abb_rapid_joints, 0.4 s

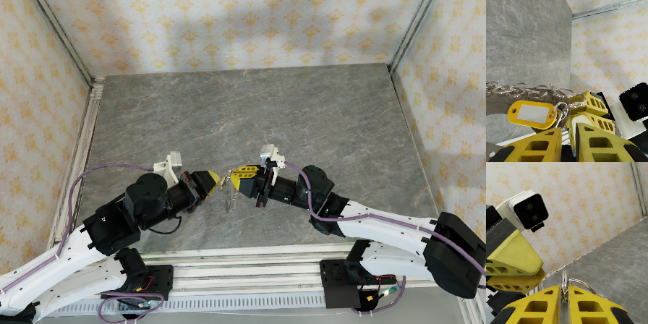R joints 53 63 26 40 -18 25, 182 18 265, 33 94 4, 86 -28 -42, 3. L joints -54 40 42 -21 -4 -80, 167 68 276, 57 -74 -34, 4 -39 92, 9. Camera -170 -3 975, 48 0 -88, -3 -100 -2
T_ROB_R: MoveAbsJ [52.6,63.4,25.8,40.2,-18.2,25.4], vmax, fine, tool0;
T_ROB_R: g_MoveTo 3.3;
T_ROB_L: MoveAbsJ [-53.7,40.3,41.7,-21.0,-4.0,-79.7], vmax, fine, tool0;
T_ROB_L: g_MoveTo 8.6;

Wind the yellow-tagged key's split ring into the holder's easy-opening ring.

T_ROB_R: MoveAbsJ [48.6,63.9,24.9,48.8,-30.2,29.1], vmax, fine, tool0;
T_ROB_R: g_MoveTo 0.0;
T_ROB_L: MoveAbsJ [-37.8,35.6,35.5,-10.4,30.6,-66.1], vmax, fine, tool0;
T_ROB_L: g_MoveTo 8.2;
